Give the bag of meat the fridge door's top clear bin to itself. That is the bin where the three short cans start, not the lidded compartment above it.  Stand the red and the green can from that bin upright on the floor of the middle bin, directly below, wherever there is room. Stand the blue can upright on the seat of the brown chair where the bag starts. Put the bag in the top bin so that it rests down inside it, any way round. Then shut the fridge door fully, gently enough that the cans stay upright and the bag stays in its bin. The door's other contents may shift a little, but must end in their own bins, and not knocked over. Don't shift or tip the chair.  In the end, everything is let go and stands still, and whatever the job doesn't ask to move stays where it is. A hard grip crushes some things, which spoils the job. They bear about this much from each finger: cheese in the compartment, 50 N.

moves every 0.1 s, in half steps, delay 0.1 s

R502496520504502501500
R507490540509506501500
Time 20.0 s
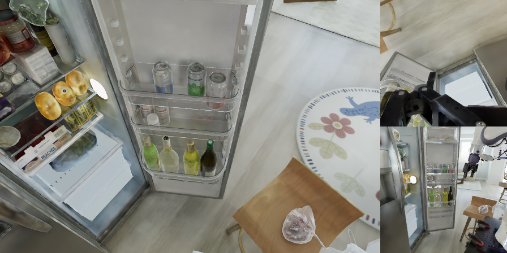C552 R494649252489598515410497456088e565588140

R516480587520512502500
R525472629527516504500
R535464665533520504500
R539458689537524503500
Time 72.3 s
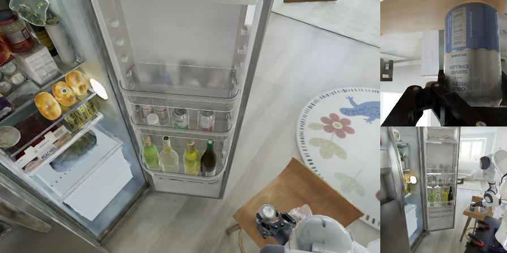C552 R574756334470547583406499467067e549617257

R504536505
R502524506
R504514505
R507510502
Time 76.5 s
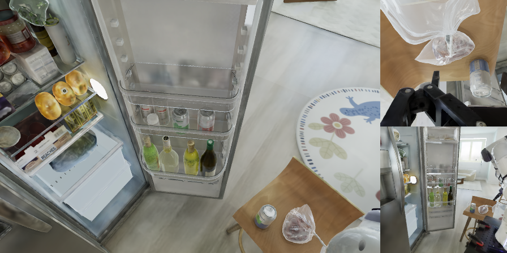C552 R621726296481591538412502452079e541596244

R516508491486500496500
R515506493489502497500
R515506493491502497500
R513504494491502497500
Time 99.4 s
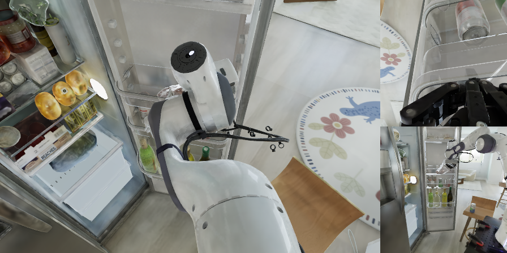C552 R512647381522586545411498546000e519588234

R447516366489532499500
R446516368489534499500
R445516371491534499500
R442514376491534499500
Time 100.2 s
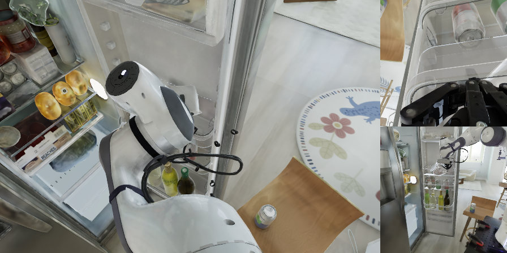C552 R493648358531588536428497569000e515582222

R438512402494534496500
R440512408494532496500
R442510414494532496500
R448508424494530494500
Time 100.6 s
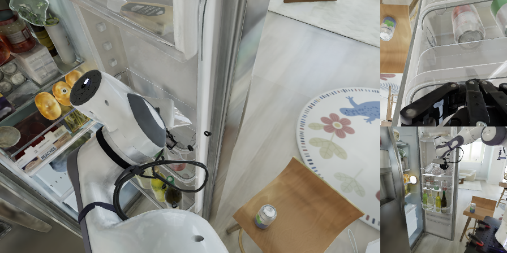C552 R482649349534589531437497578000e511581220

R453504435496528493500
R460502450496524493500
R467500463498522494500
R482498477498518494500
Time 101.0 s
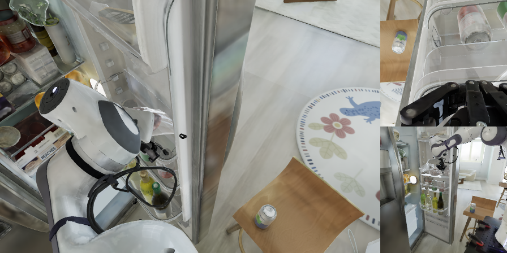C552 R474650341538589526444499583000e509582219

R496494487499514496500
R506494492499510496500
R508494491499510496500
R508492491499510496500
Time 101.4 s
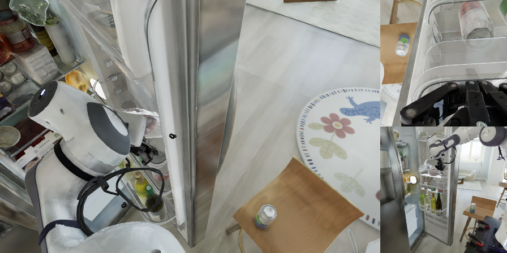C552 R473651341539589526446499584000e507583219

R508492491499508496500
R506494494499506496500
R503496497
hold
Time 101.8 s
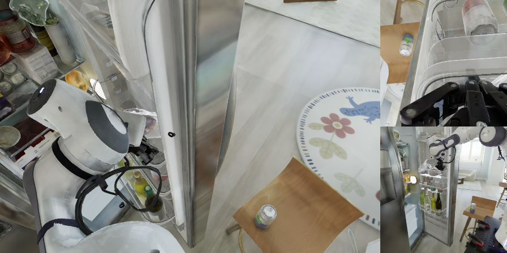C552 R474650339540588524449500586000e507583220

hold
hold
hold
hold
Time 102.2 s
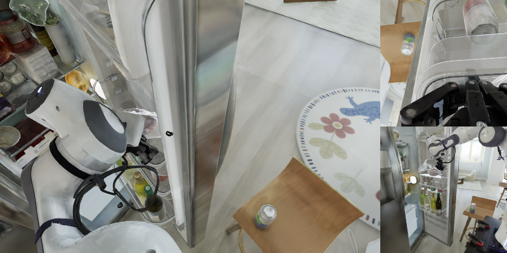C552 R473650340541588524449501586000e506583220

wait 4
R494480496
R491460490503498497500
R481426481506496492500
R477398474507492489500
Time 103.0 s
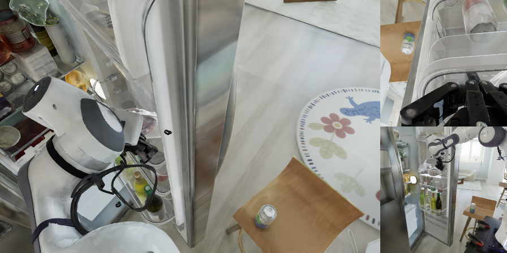C552 R472646339542588524449500586000e506583219

R488396456508488487500
R503404438510484486500
R531436403508476487500
R552464371508470487500
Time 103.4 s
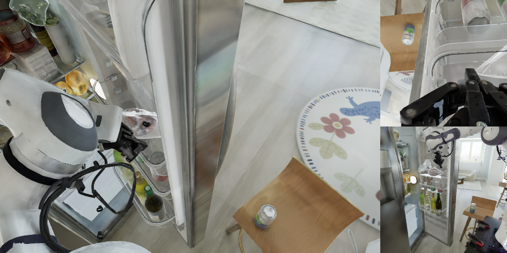C552 R468632333545584530445499584000e509580213

R578488346507462489500
R590502332506454494500
R604504356506448498500
R615504382505442503500
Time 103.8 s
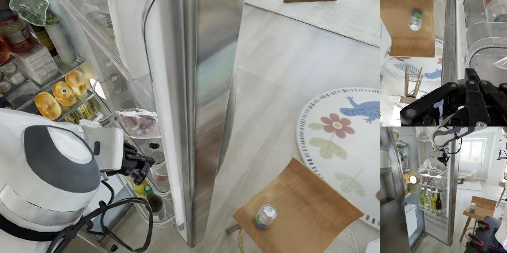C552 R479629315547580537434504575000e526572199

R637498436499436504500
R651492480498430507500
R663486522494428508500
R667482546494426508500
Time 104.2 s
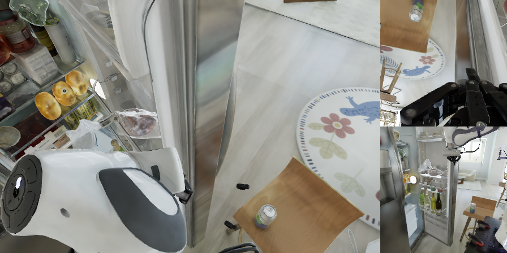C552 R500626311534583545417504555000e550571186

R662478558494426506500
R653476563494426506500
R643474565494428506500
R636470567492428507500
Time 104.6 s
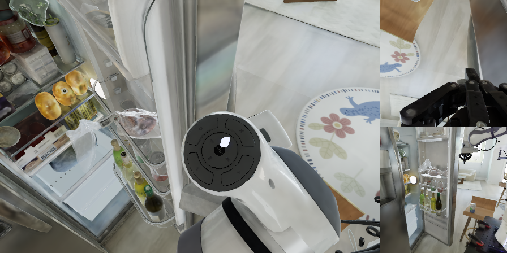C552 R529623322516587547404504526000e566575182

R615464574496430508500
R598458581501430508500
R555460589509426510500
R521460596516424511500
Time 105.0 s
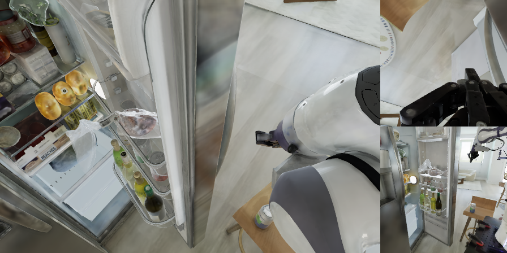C552 R550620332498589545400501495000e575579186

R471464604526420515500
R436466607533416517500
R407470608538416521500
R391474605540416525500
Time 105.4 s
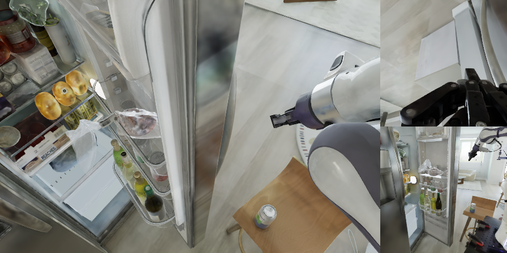C552 R547617346476584549409498458000e582585198

R396476593538426527500
R405478584536434526500
R429478565531448524500
R445476552526460521500
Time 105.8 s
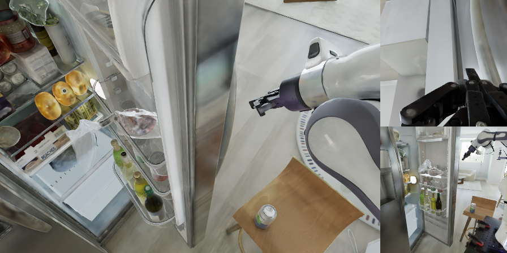C552 R534616357453574547428498431000e588595211

R467476534520474515500
R480476521514484510500
R487478513511492507500
R490480508508494506500
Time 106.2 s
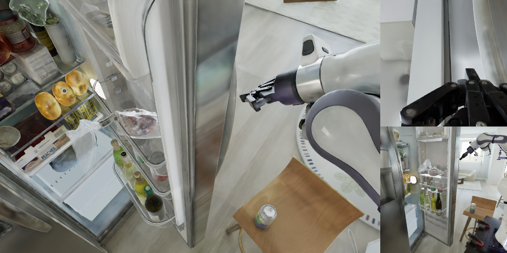C552 R531616361445570546434498425000e591600217

R490482508508494504500
R489482506508494504500
R491484505508496504500
R492488502506498504500
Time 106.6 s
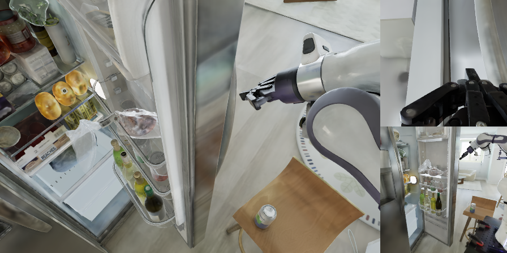C552 R530615361444569547435500424000e591601217

R494492502
R497494503
R498498501
hold
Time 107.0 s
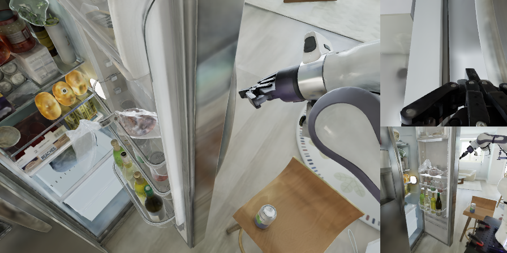C552 R530613362443567547436499423000e591602218

hold
R497504499
R499504498
R499504498
R501504497
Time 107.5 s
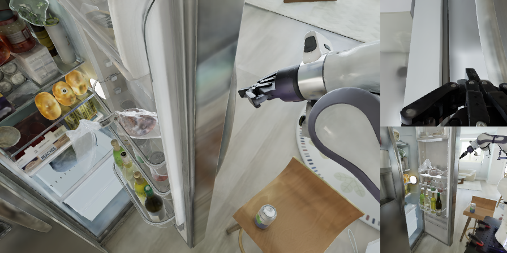C552 R529613362442566548436499423000e592602218

R502504499
R504502499
R504502499
R504502499
R504502499
R504502499
R504502499
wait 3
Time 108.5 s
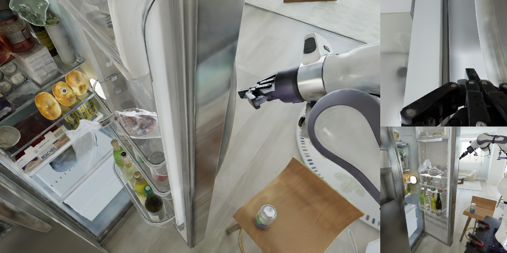C552 R529614361443567548436500423000e592602217

hold
R494500496499500498500
R488500489499498498500
R482500485
R479500482498498501500
R478500478
R479500475
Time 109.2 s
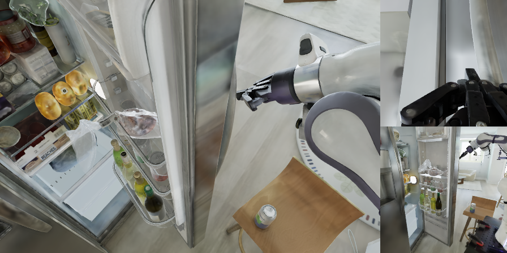C552 R526613359442567547437500422000e592601216

R478502471497500499500
R477502468
R468504460
R459504452
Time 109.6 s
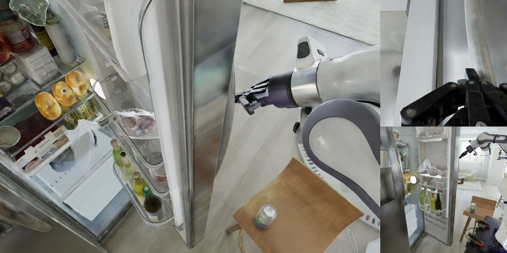C552 R524613356442566547437500422000e593601213

R450504445
R441504437
R431504430495500497500
R423506424495500497500
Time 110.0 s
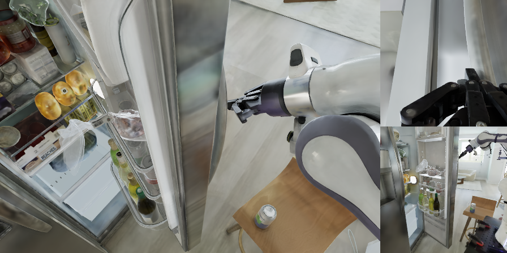C552 R519613349442567547437500422000e593599209

R412506417494500496500
R402506414494500496500
R390506410495500497500
R382506408495500497500
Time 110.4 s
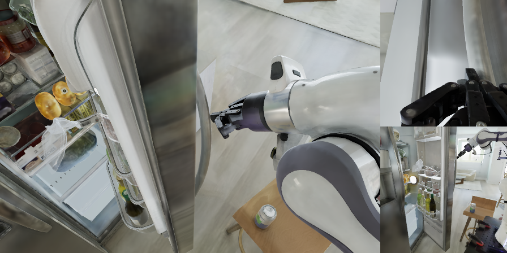C552 R507613338444569546437501422000e592595202

R372506411
R366506413495498497500
R360506420
R357504425495500497500
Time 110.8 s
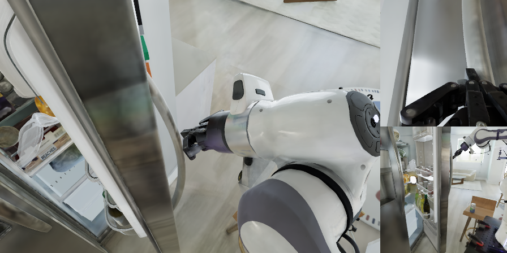C552 R489613325444570545438501422000e588590198

R358504433
R358504439495502497500
R357504450495502497500
R353504458493502498500
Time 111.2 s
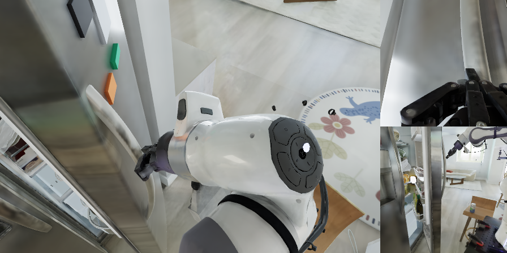C552 R469613316446571545438502422000e580584198

R350502465493500498500
R345502471491500499500
R346498481491500499500
R349494489494502500500
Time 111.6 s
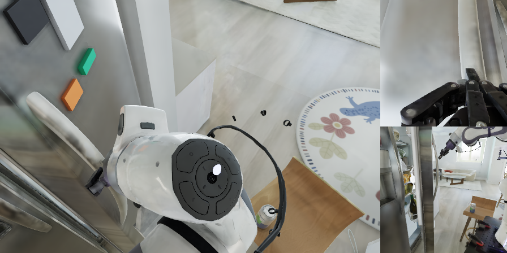C552 R450614310447573543438502421000e569578200

R358490498496502499500
R367488506
R382486513496504499500
R397484519
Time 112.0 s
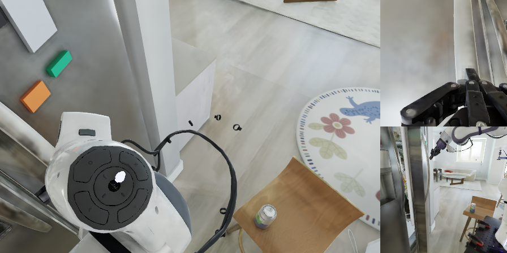C552 R431615307447574542439501421000e555573203

R408484522
R415484522
R421484524499502498500
R426484524
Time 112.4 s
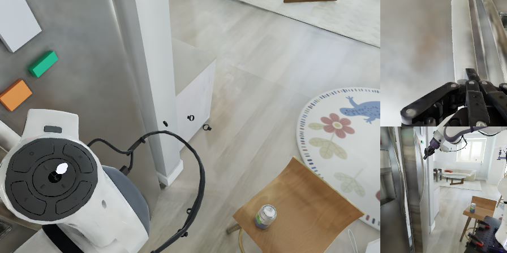C552 R421615307448575540438498422000e543572203

R428484524
R430482523
R432482522
R432480524
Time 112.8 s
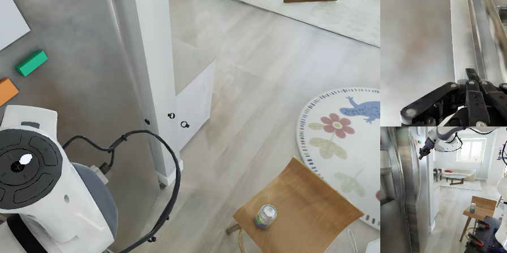C552 R412616309447575539438498422000e531571201

R434480524503500495500
R436480523503500495500
R438480522502500493500
R438480522502500493500
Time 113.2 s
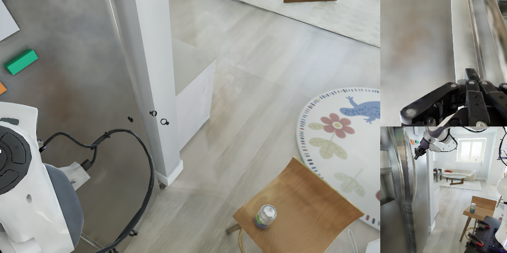C552 R404616311448575540437498422000e517572198

R442480517
R444482514
R458482507
R471480501
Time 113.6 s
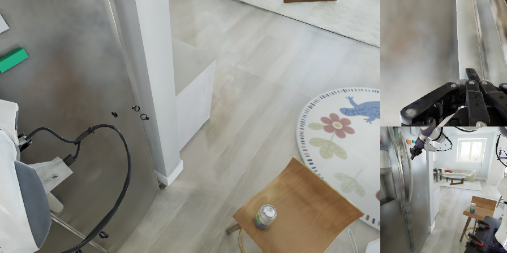C552 R397616314450576542436501423000e506575196

R482480497497494499500
R487478492496494501500
R489478491496492501500
R488478489494492502500
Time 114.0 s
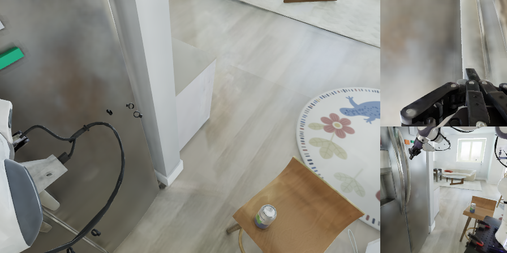C552 R396616315451576543436502423000e503577196

R489482491496494501500
R492488494
R495496497
R497502499
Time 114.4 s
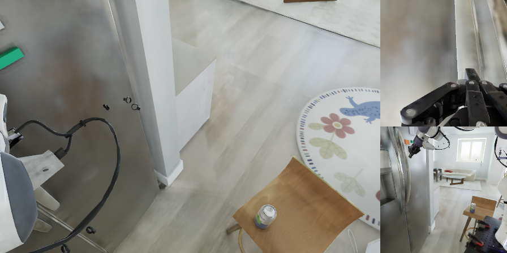C552 R395613314449576540438500422000e503577197

R500504500
R501504502
hold
hold
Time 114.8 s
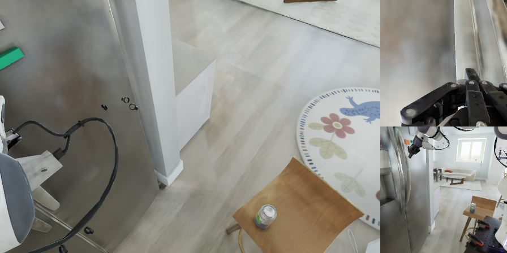C552 R395614314450577540438500422000e502577197

hold
hold
R517498488501500502540
R534498476501500502540
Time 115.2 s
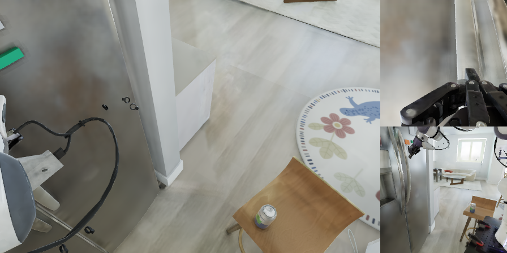C552 R395614314450577540438500422003e504576196

R563498456501500502540
R584502437499500503540
R595510416494496506540
R593520404489492510540
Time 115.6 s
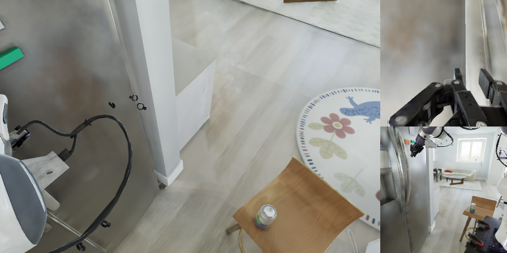C552 R405610312456577547434508425037e516573197

R573524407488488514540
R551518412490486516540
R526512431494488513534
R508512447497492509525
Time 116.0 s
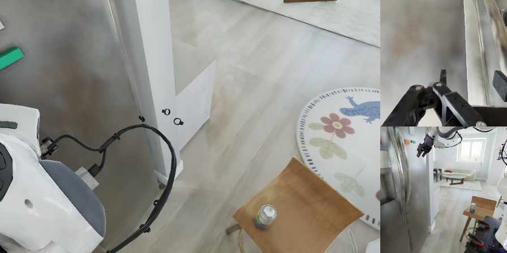C552 R416612305453578542436502423071e537571203

R496514461498494507517
R491516471499496504508
R491514478
R492514482
